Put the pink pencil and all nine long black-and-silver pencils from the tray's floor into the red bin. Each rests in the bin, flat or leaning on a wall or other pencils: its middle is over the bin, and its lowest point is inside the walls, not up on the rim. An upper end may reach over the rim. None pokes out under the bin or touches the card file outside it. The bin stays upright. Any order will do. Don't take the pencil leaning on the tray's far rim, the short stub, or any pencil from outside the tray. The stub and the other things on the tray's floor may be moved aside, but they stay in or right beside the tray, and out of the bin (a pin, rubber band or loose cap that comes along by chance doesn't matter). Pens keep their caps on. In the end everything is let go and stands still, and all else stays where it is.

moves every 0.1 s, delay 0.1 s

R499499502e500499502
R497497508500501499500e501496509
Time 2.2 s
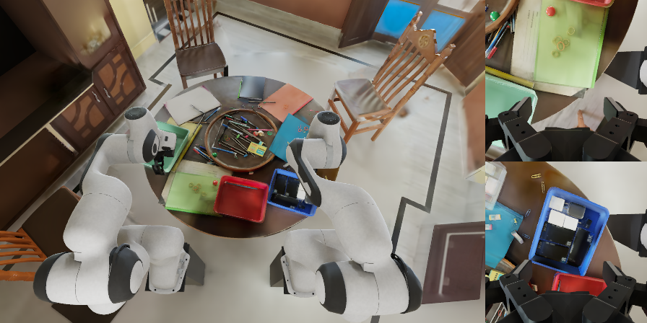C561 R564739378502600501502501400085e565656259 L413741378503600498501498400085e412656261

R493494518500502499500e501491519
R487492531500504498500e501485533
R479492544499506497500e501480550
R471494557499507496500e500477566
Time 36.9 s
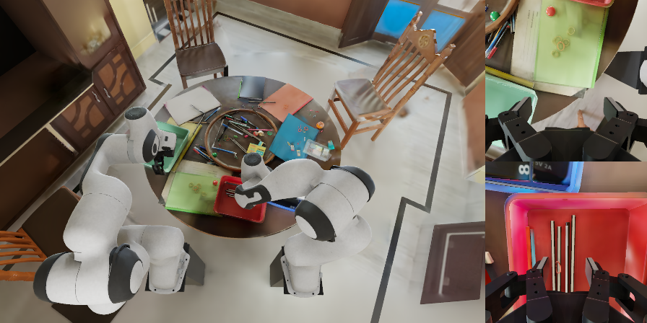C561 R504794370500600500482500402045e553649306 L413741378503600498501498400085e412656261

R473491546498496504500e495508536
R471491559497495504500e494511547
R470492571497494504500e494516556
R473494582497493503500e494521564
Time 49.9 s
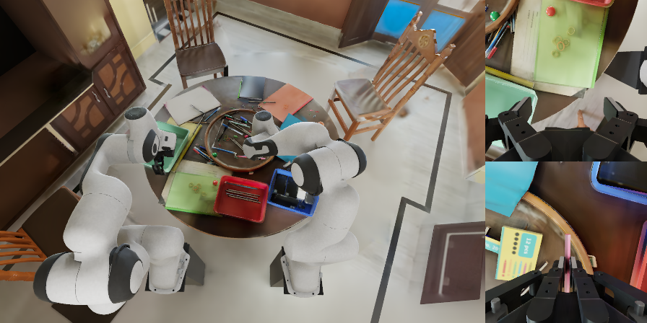C561 R515792419499600499492499400006e557659335 L413741378503600498501498400085e412656261

R493495460502505500494
R491496455502505500494
R489496450501505500494
R489495447501505499494
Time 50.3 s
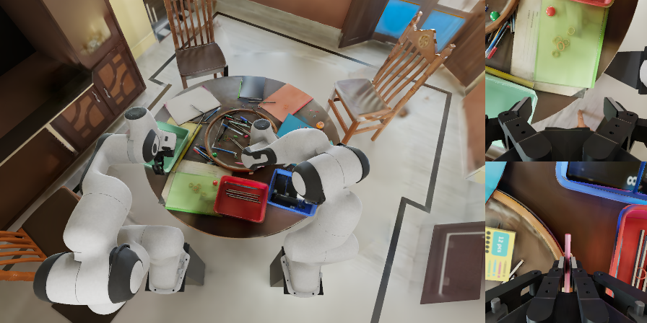C561 R513792408499600499490499401006e556655328 L413741378503600498501498400085e412656261

R489494448502505499494
R492494463502504499494
R492494463502504499494
R492494462502504499494
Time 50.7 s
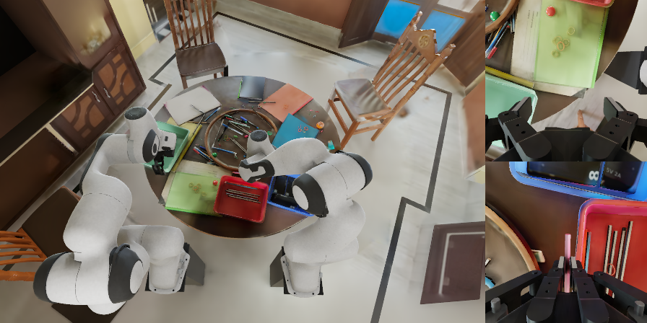C561 R510792394499600499488499401006e555652319 L413741378503600498501498400085e412656261

R490495456502505500494
R488497452502505500494
R488498450502505500494
R489499452502504499494
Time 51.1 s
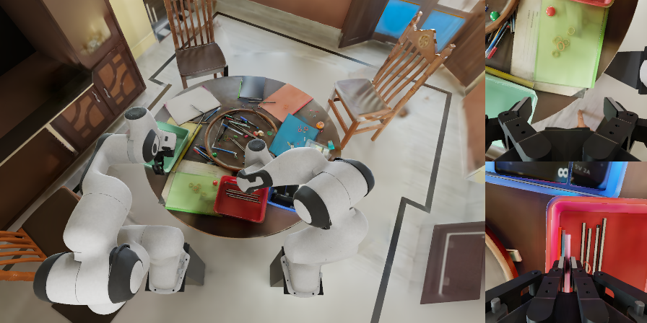C561 R508792381499600498485498401006e554650312 L413741378503600498501498400085e412656261

R490510459502504499494
R491522466502504499494
R493522476502504500494
R494529486
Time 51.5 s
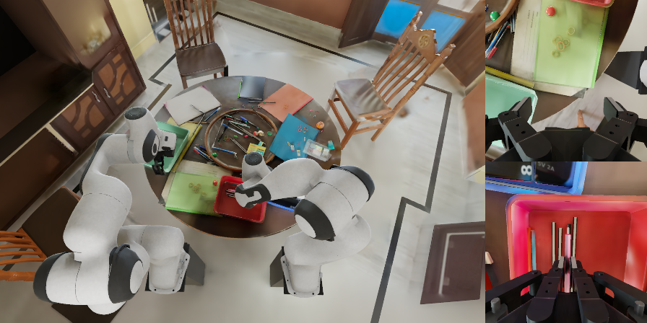C561 R506796369500600500483500401006e553649306 L413741378503600498501498400085e412656261

R494534494
R492533499
R492531501
R493522503
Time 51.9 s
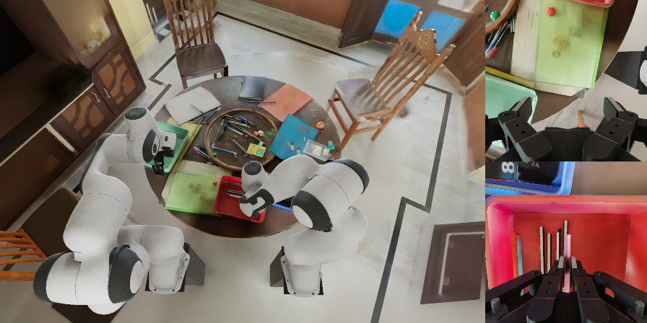C561 R506803366501600502483502401006e552651312 L413741378503600498501498400085e412656261

R492513504
R491507506499501501515
R490503507500501500515
R491502507500501500514
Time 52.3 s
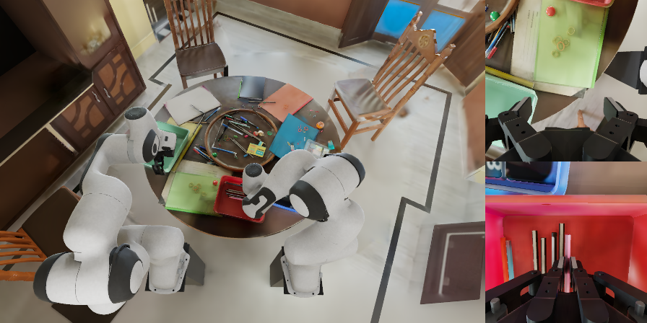C561 R506807365500600500482500402011e551652318 L413741378503600498501498400085e412656261

R492502507500501500505
R493503505
R495503503
R497502500
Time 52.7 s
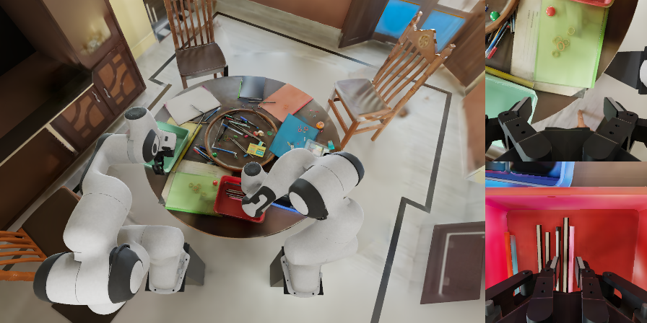C561 R505807367500600501482501402021e551653320 L413741378503600498501498400085e412656261

hold
hold
R501499499
R502498500
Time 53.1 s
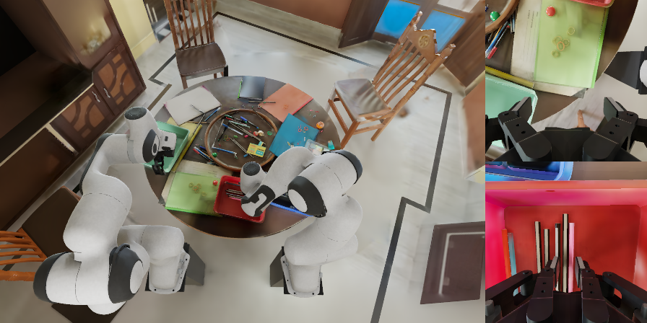C561 R504808367499600500481500402021e551653321 L413741378503600498501498400085e412656261

R502492500
R502485500
R502474500500500499524
R502465500501499500524
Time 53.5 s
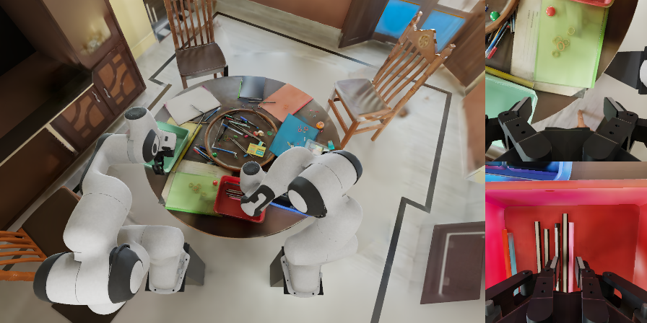C561 R503807367500600499480499402023e551653320 L413741378503600498501498400085e412656261

R504460500501498500521
R506458500502498499512
R508469498
R507479497
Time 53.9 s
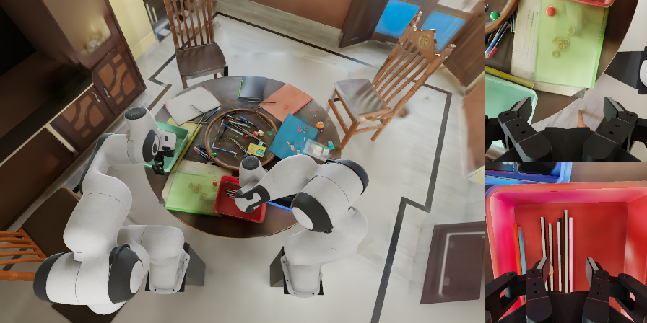C561 R503798368500600499479499402045e552650310 L413741378503600498501498400085e412656261

R506489495
R506496493
R506498493
R506499493
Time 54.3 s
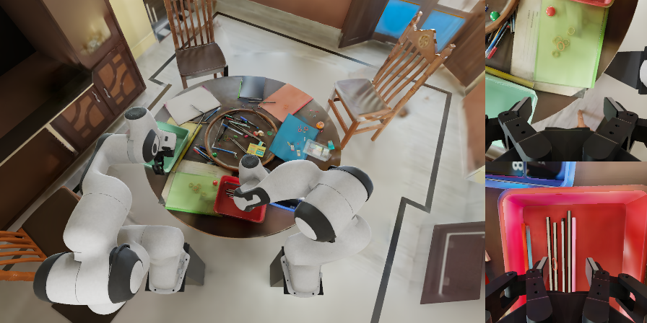C561 R503795368500600501480501402045e553649305 L413741378503600498501498400085e412656261

R505498495
R505497497
R504497500
R503498501
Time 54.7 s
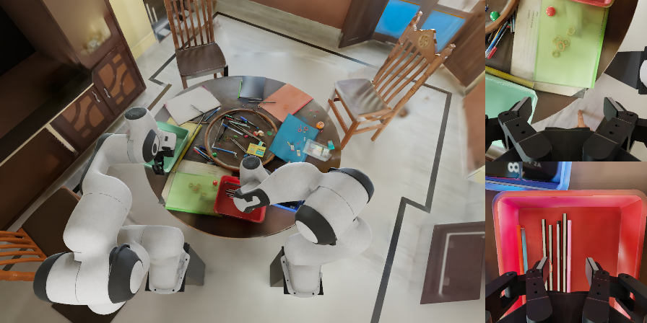C561 R504795366500600500481500402045e553649303 L413741378503600498501498400085e412656261

R501499502
hold
hold
R498502500
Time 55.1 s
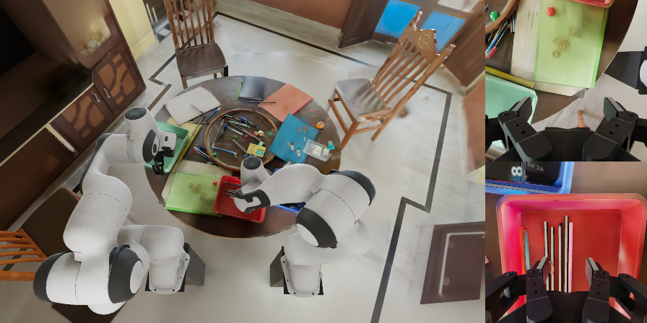C561 R505794367500600501481501402045e553649302 L413741378503600498501498400085e412656261

R498502500
R498502500
R498502500
R499502500
R499502500
R499502500
R496501504499501501500e499501507
R491498515499502502500e499502515
R483494533498504504500e499504528
R477491555498507505500e499507544
R477491577497510505500e499512560
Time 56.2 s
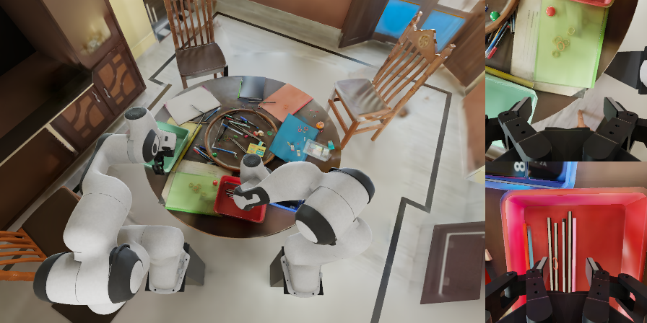C561 R503793370498600501479500402045e553649305 L413741378503600498501498400085e412656261

R482495596496512505500e499519574
R493501612496515504500e502526585
R509508624496518502500e505534591
R526517629497520500500e508542592
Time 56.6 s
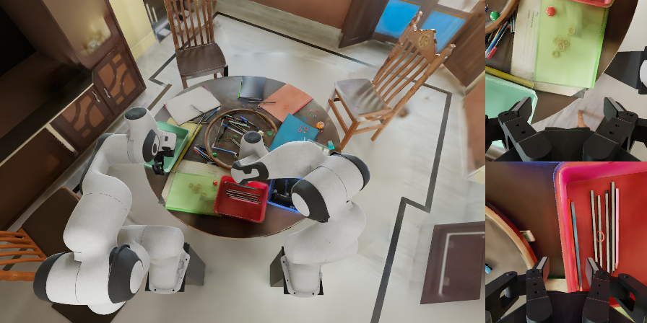C561 R499788396493600500469498405045e554653320 L413741378503600498501498400085e412656261

R542524628498520498500e510548588
R553530619499520496500e511551581
R558532606499518494500e511551570
R557530590499516493500e509548559
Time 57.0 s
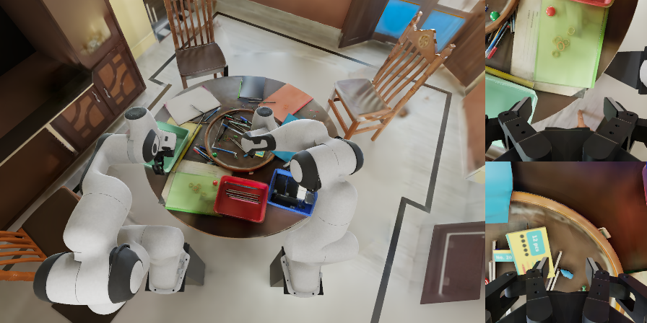C561 R514792431493600500451497413045e557663342 L413741378503600498501498400085e412656261

R548525571500513493500e507542546
R532518550500510494500e503531532
R516510531500506495500e499520519
R504504517500503496500
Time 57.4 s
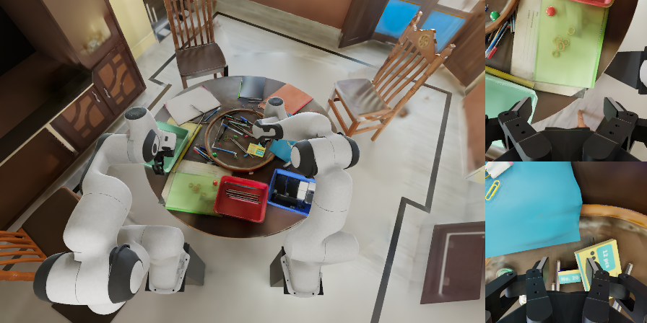C561 R529800450497600500441498419045e561673354 L413741378503600498501498400085e412656261

R499501510501502496500
R499499507501502496500
R500499505501501496500
R501500505501501496500
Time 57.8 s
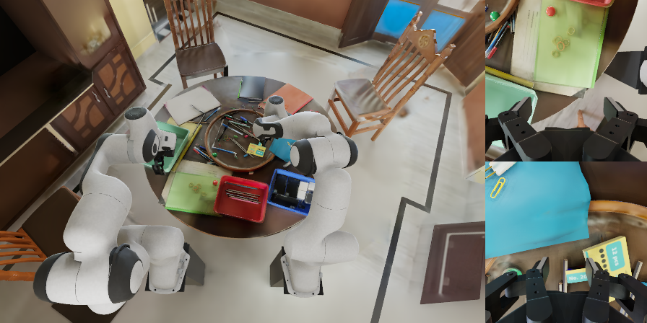C561 R529800452497600500440498420045e561675356 L413741378503600498501498400085e412656261

R501500505501501497500
R501501504
R501502502
R501502501
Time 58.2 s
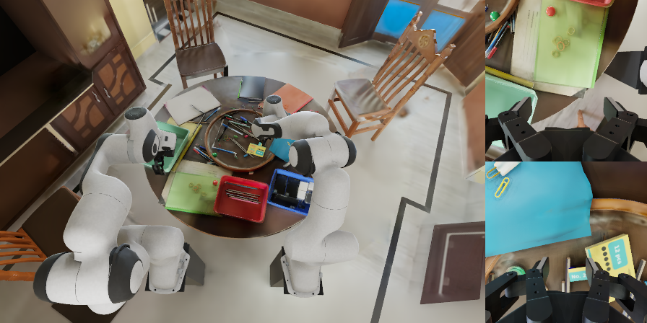C561 R529800453500600500439500421045e560676356 L413741378503600498501498400085e412656261

hold
hold
hold
hold
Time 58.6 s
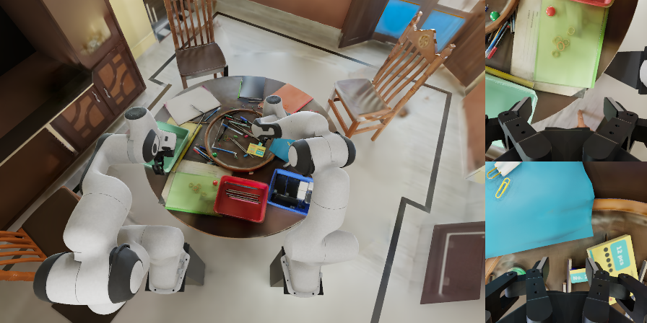C561 R529801453500600500439500421045e560676357 L413741378503600498501498400085e412656261

hold
R499503500500500500470
R498506500500500500470
R498507500500500500473
R498509500500500500482
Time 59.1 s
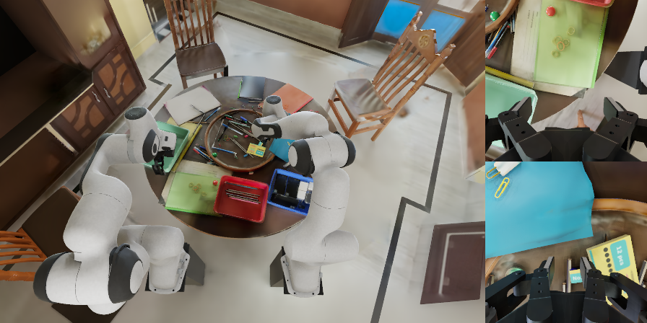C561 R529801453500600500439500421028e560676357 L413741378503600498501498400085e412656261

R498510501500500501492
R498509502
R499508503
R499508504
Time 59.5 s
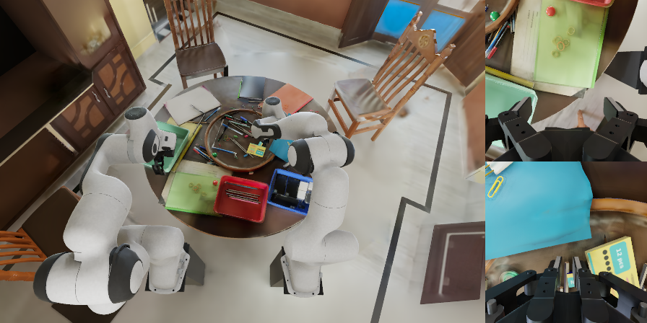C561 R529803452500600499439499421015e560677358 L413741378503600498501498400085e412656261

R499506504
R499505504
R499504504
R499503504
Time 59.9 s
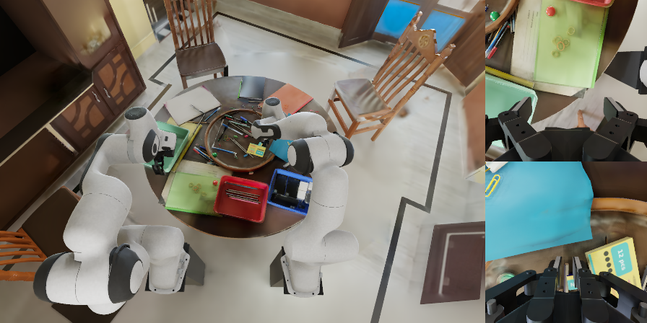C561 R529805452500600498439499421015e560678358 L413741378503600498501498400085e412656261

R499502504
R499502504
R499502503
R499502502
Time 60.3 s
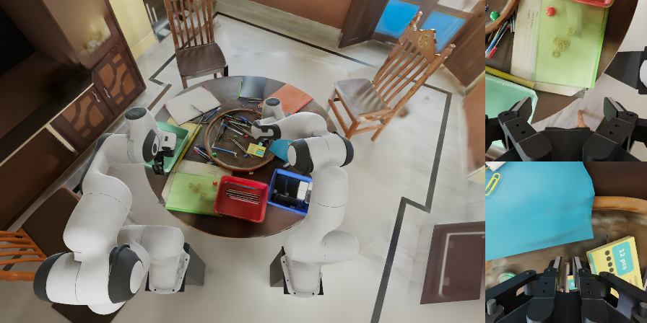C561 R529805453500600499439499421015e560679359 L413741378503600498501498400085e412656261

hold
hold
hold
hold
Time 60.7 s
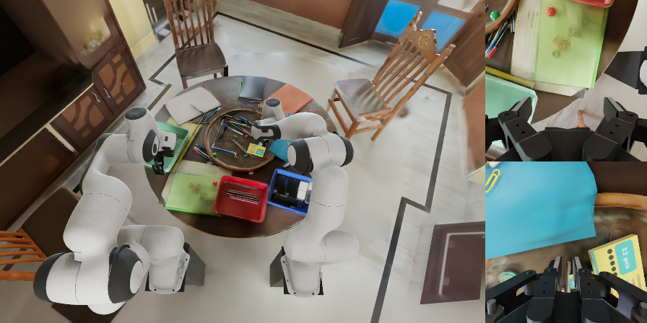C561 R528806453500600500439500421015e560679359 L413741378503600498501498400085e412656261

R501501499
R501502499
R500504499
R500505499
R500505499
R500505499
R500505499
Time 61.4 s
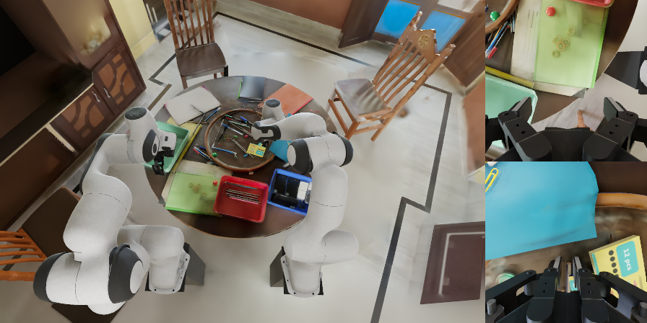C561 R528807453500600500439500421015e559679359 L413741378503600498501498400085e412656261

R500504499
R500504499
R500503499
R500502500
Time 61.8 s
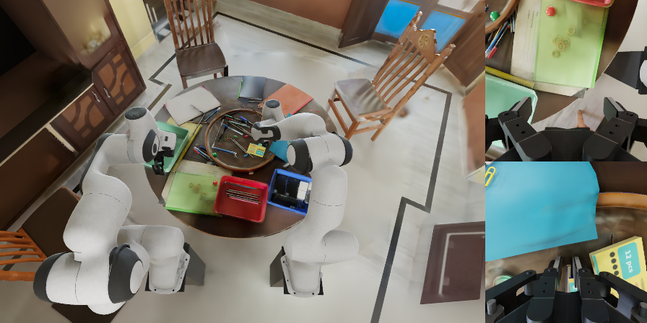C561 R528808453500600500439500421015e559680360 L413741378503600498501498400085e412656261

hold
R500501500500500500485
R500501500500500500485
R500502499500500500488
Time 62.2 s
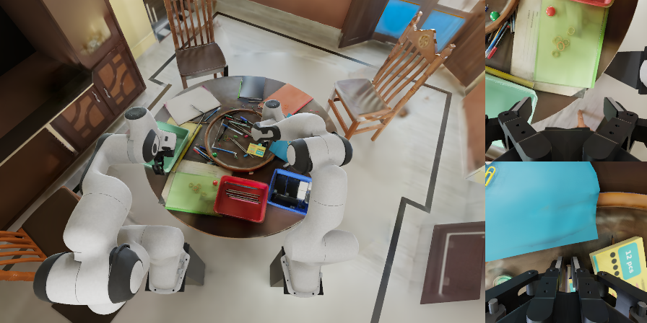C561 R528808453500600500439500421009e559680360 L413741378503600498501498400085e412656261

R500501499500500500494
R500501499500500500494
R500501499500500500494
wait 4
R500497499
R500493499
R500484499
R500474499
R500466499
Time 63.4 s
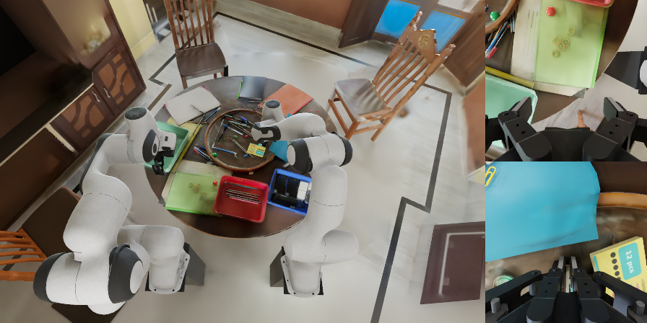C561 R528808454500600500439500421006e559680360 L413741378503600498501498400085e412656261

R500461498
R500466495
R500475492
R499483490497501500494
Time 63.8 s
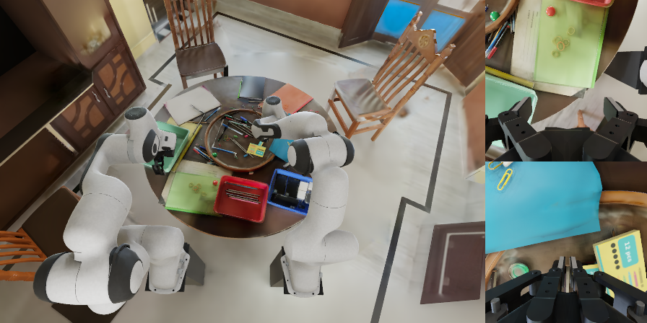C561 R529801456500600503439502421006e559677358 L413741378503600498501498400085e412656261

R499488489497501500494
R499490489496501500494
R500490489496501500494
R500489491
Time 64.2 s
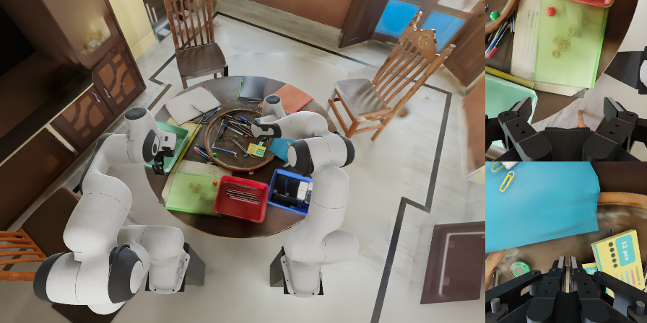C561 R529800455501600502439502420006e559676357 L413741378503600498501498400085e412656261

R499491494
R499494496
R500498498
hold
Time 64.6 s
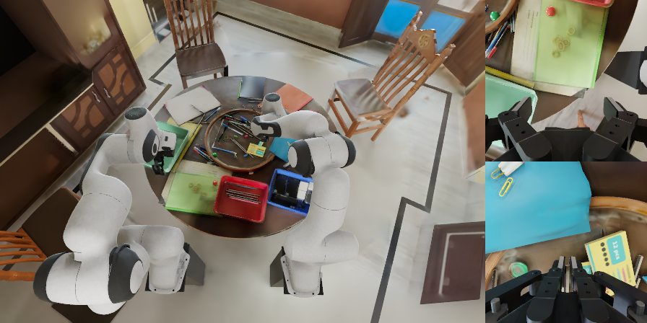C561 R528797453501600500439501421006e559675356 L413741378503600498501498400085e412656261

R501503500
R501502501
R500502502
R499501502
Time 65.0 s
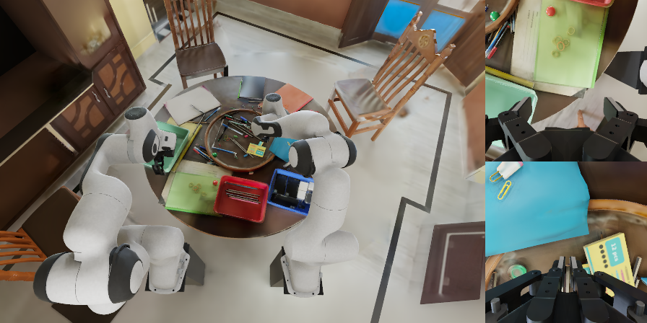C561 R529797453501600499438500421006e560675355 L413741378503600498501498400085e412656261

R498501502
R498501502
R499501502
R500501502
R500501502
R498497488501497500494
R496494474501495500494
R496493473501495500494
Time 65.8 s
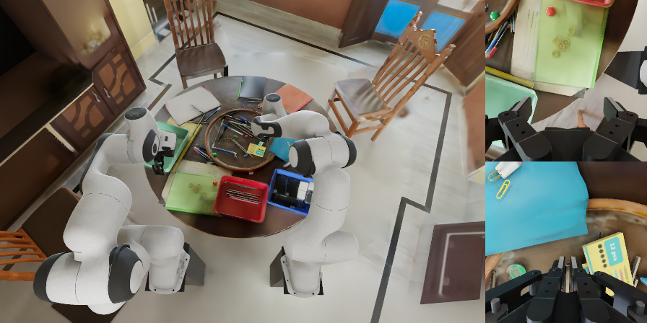C561 R528798452500600499439500421006e560674355 L413741378503600498501498400085e412656261

R497488464501494500494
R498485459502493500494
R498483452502492500494
R500485460502493500494
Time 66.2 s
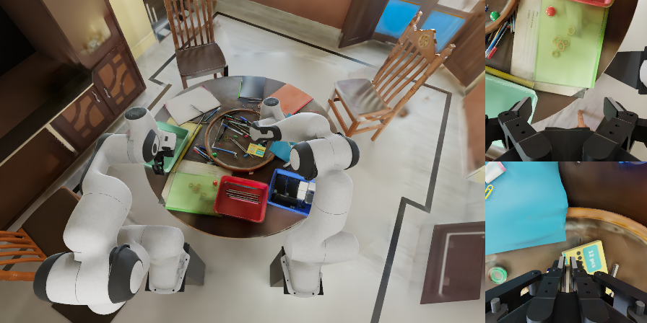C561 R526796443500600498443499418006e560670350 L413741378503600498501498400085e412656261

R500486457502493500494
R500487455502493501494
R499488451502492501494
R501489460502494501494
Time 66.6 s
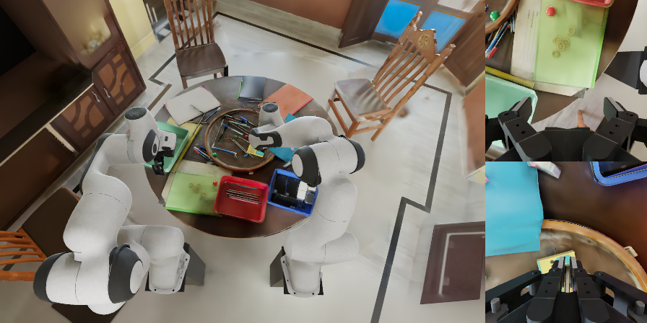C561 R524794432500600498448499415006e559663343 L413741378503600498501498400085e412656261

R500490458502493500494
R500491456503493500494
R498492451503492500494
R500493461503494500494
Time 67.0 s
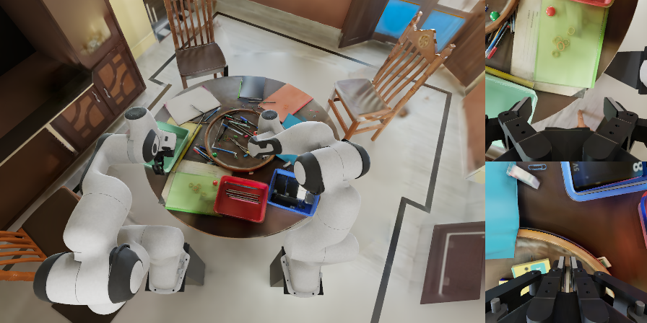C561 R522792420500600498453498412006e559659335 L413741378503600498501498400085e412656261

R500493459502493500494
R500493458503493500494
R499494453503492501494
R500494463503494500494
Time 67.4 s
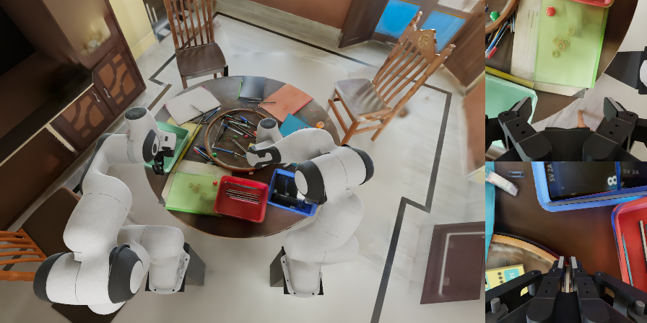C561 R521792408500600498458498409006e558655327 L413741378503600498501498400085e412656261

R501494461503493500494
R500494459503493500494
R498494454503492500494
R499494463503493500494
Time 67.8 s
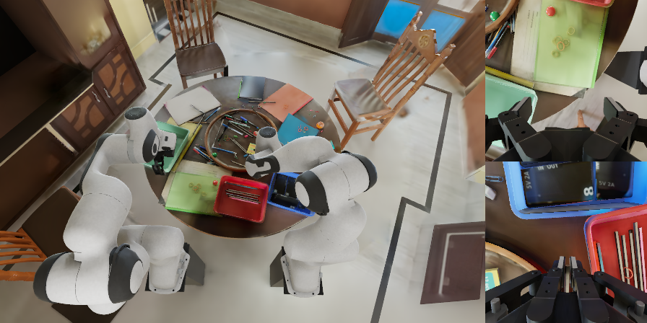C561 R519792397500600497463497407006e557652319 L413741378503600498501498400085e412656261

R498494461503493500494
R498493459504492500494
R497494454504492500494
R499494464504493500494
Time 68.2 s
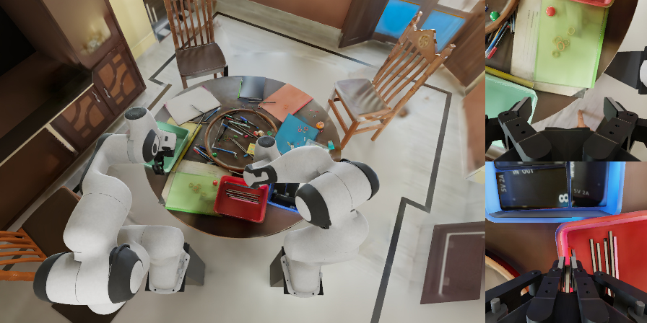C561 R518792385500600497469497405006e556650311 L413741378503600498501498400085e412656261

R499495463504493500494
R499497462504493500494
R498499458504492500494
R498512460504492500494
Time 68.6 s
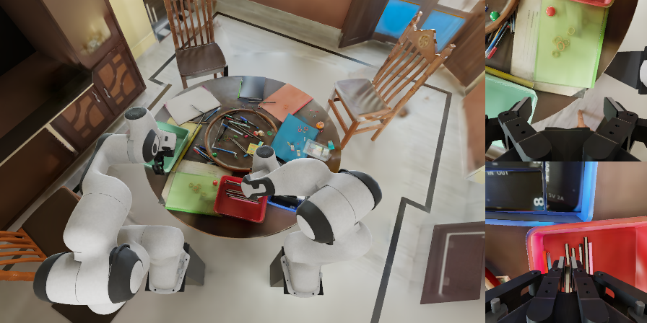C561 R516792373500600497474497403006e555649302 L413741378503600498501498400085e412656261

R498522465504493500494
R500523476504495500494
R500529486502497501494
R499534494
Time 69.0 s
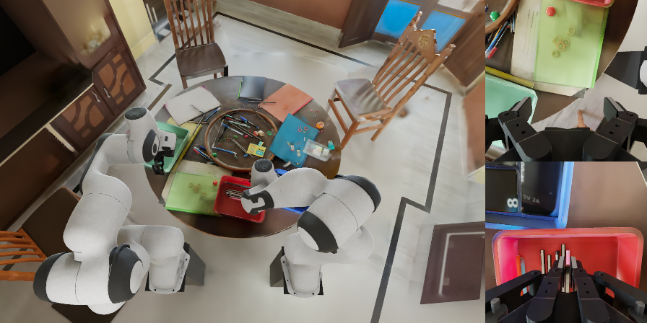C561 R516797363501600499481499402006e554649299 L413741378503600498501498400085e412656261

R497532499
R496530500
R495521500
R494512501
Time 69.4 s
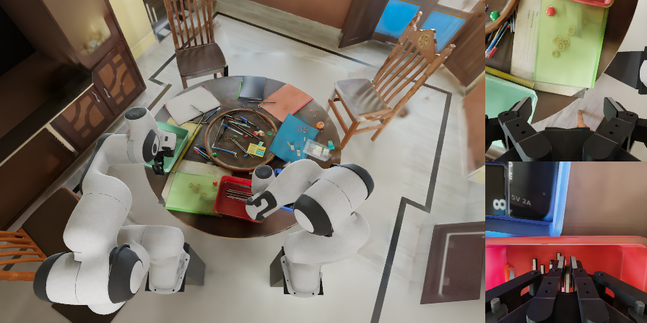C561 R517805361501600500482500402006e553650309 L413741378503600498501498400085e412656261

R494505504501501501514
R494501506502500501514
R494500506502500501513
R495500505502500501505
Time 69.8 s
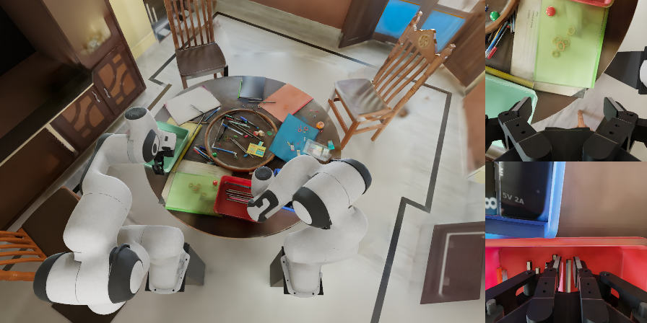C561 R517807361501600499482499402018e553651313 L413741378503600498501498400085e412656261

R497501504
R498501502
R499501501
hold
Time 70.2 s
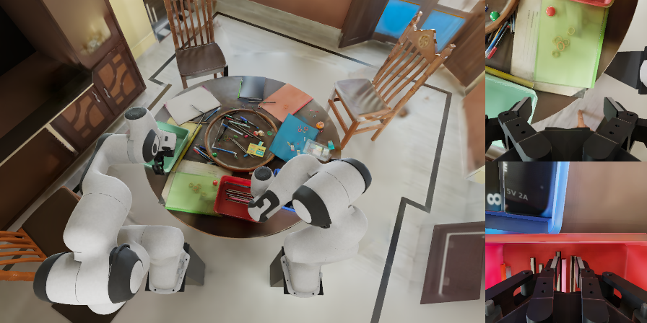C561 R516807362500600501482501402020e553651314 L413741378503600498501498400085e412656261

hold
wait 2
R500493500
R500487500
R500476499500500500524
